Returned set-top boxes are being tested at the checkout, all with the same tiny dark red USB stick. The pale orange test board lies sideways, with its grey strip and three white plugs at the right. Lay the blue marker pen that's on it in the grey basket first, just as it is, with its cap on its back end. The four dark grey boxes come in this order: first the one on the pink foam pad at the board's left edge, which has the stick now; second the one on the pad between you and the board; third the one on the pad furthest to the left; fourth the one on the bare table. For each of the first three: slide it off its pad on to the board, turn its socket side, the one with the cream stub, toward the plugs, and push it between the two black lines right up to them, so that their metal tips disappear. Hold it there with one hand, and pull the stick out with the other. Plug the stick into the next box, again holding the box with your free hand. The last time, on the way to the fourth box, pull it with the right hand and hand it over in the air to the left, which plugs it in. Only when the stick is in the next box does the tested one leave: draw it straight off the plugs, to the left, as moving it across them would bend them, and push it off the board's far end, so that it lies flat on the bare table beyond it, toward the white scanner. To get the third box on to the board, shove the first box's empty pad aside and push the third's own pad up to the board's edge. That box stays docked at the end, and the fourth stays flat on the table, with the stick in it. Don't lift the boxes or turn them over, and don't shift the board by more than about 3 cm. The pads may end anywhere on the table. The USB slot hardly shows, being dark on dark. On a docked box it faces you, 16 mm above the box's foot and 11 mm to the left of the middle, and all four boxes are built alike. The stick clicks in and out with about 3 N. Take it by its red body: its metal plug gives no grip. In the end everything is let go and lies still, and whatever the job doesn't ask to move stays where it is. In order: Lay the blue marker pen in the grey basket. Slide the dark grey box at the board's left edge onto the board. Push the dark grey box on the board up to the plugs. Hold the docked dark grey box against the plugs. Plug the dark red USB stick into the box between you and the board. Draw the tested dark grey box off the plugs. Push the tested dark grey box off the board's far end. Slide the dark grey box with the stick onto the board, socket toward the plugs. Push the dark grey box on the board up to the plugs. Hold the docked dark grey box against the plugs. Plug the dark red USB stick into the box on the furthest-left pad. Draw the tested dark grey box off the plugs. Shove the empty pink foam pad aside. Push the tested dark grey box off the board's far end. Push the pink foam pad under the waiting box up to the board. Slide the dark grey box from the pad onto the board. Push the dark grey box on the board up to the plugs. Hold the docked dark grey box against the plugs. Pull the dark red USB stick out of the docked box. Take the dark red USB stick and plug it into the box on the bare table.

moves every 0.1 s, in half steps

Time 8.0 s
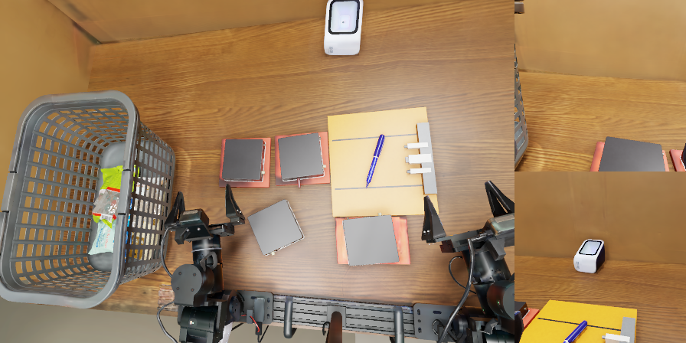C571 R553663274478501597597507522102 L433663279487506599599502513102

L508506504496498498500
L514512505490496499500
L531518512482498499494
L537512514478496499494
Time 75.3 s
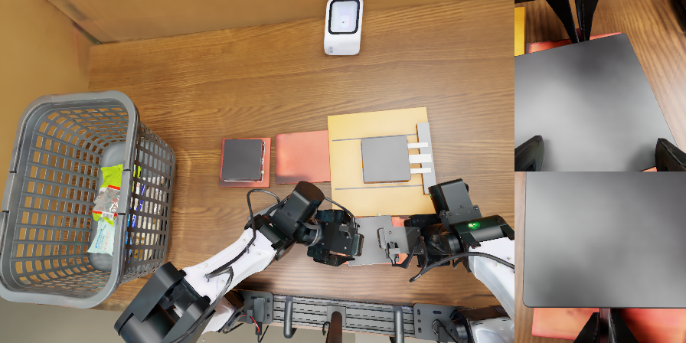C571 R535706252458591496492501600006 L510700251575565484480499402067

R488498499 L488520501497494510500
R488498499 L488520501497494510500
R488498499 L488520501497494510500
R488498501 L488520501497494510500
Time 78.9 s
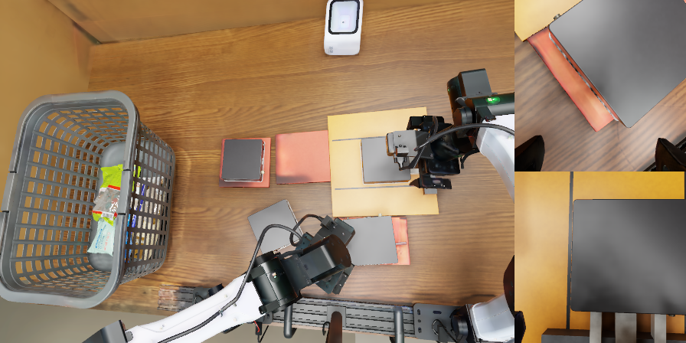C571 R540693295459591496499504600099 L498694244533593516584478450067

R554554537501504476500 L498472504474384509500
R553554525505504476500 L500468500476388509500
R551548521507504478500 L502466498476390507500
R551536509503504478500 L504470500478400505500
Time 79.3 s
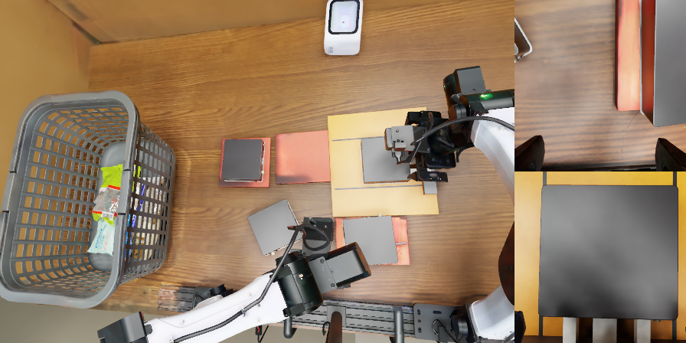C571 R541698299459591498499501600099 L493694241508599512600492503067

R550530501499504478500 L504472502482408505500
R550526501499504478500 L502474500486430505500
R550524503499504478500 L500474498490448503500
R550524503499504478500 L508476502496468496500
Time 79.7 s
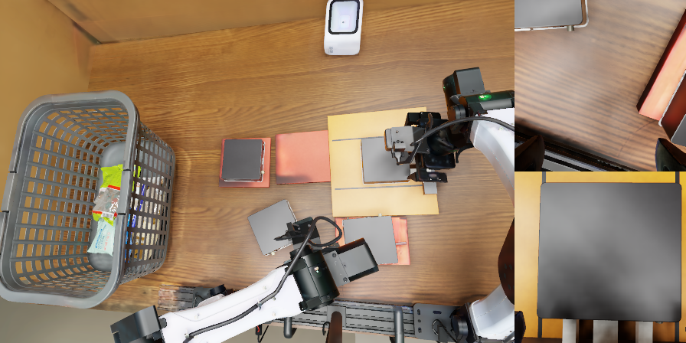C571 R541698299460591498499502600099 L489693239494600505593504535067

R550524503501504478500 L518478507500480492500
R546520502501504480500 L524480509501490490500
R534514500499502482500 L522480509501494490500
R524508501499500486500 L520480507501496490500
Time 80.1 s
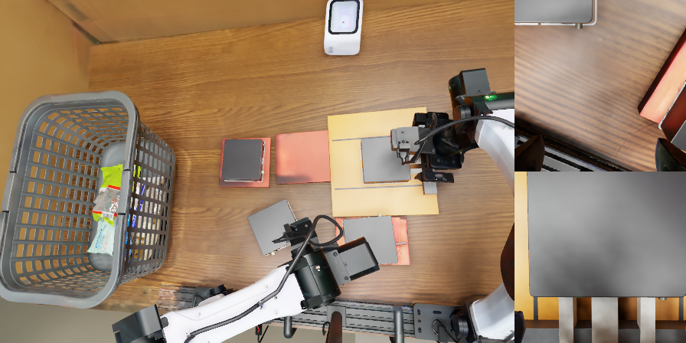C571 R546701299465594499501502600099 L489692239494600505592504540067

R514506501499500490500 L520480507501496490500
R508500502 L516484505502498492500
L510488503502498494500
L506492502
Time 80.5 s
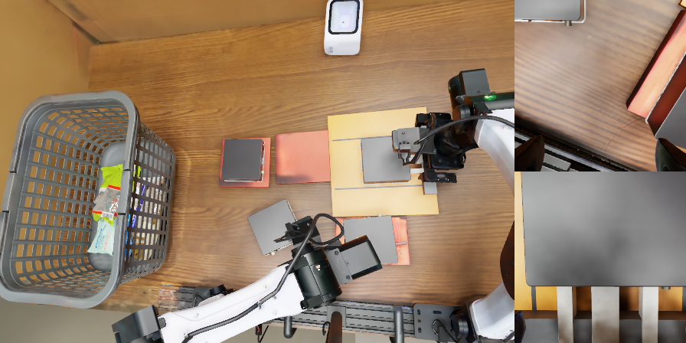C571 R547702299469595499501502600099 L491691240496600505591501541067

R498496502 L504494502
R498496504 L502494502
R496496504 L502496502
R498496504
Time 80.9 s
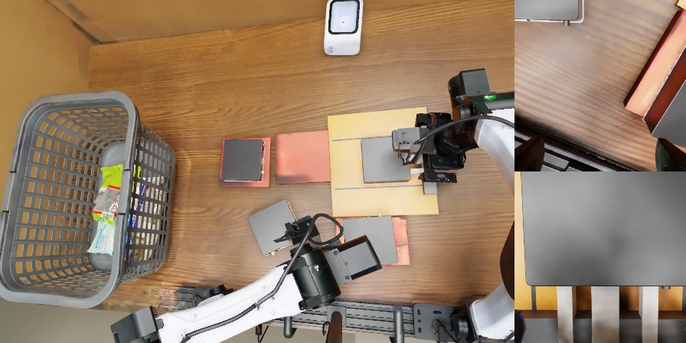C571 R547702299469595499501502600099 L491690240497600505591500542067

R498496504
R498496504
R498496504
R498496504
R494512502502498502500
R492526500
R492534496
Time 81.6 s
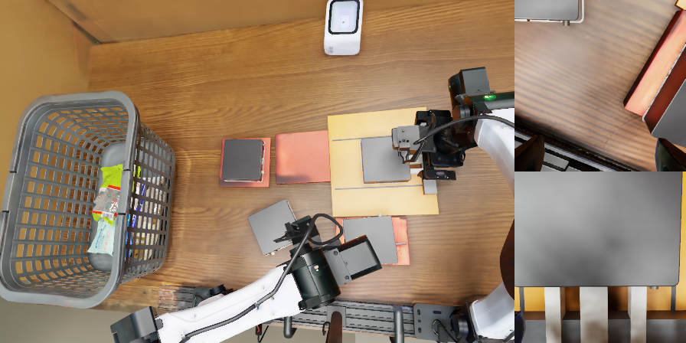C571 R547702302469595502501499600099 L491690240497600505591500542067

R493540486496498502500
R493534480494498502500
R495524478492498502500
R495518480494498502500
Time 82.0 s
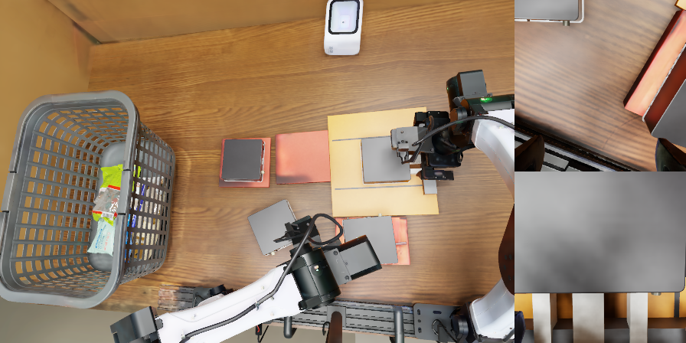C571 R547705302469595502501498600099 L491690240497600505591500542067

R495516480494498502500
R495516480494498502500
R495516480494498502500
R495512484
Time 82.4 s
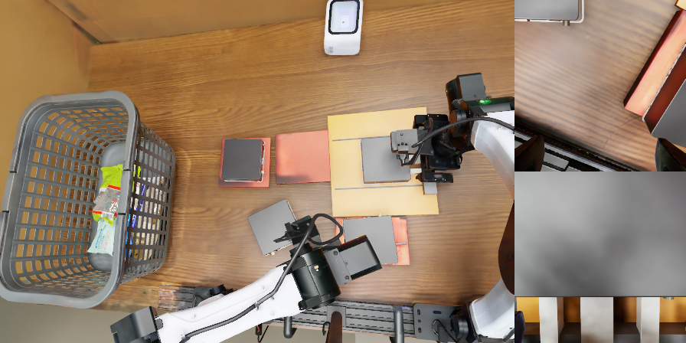C571 R547706300468595500501500600099 L491690240497600505591500542067

R496506492
R498502496
hold
hold
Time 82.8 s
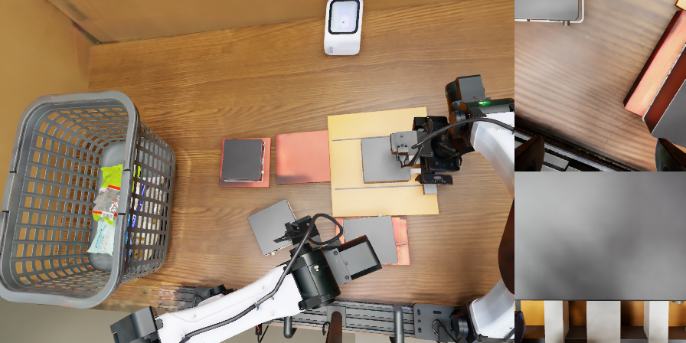C571 R547707299468595499501501600099 L491690240497600505591500542067

hold
hold
R490502501500500500487
R480504501500502500487
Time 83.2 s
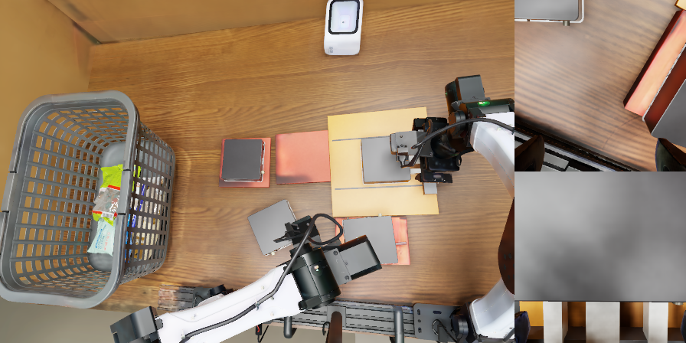C571 R546707300468595500500500600091 L491690240497600505591500542067

R472504499498502498493
R470502498
R464504498496506500500
R454506498
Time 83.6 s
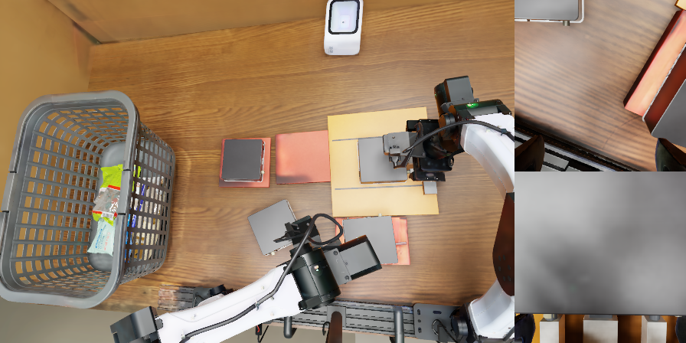C571 R543708300469595500500500600087 L491690240497600505591500542067

R446508499498504502500
R446506497496502502500
R462504494
R476502495
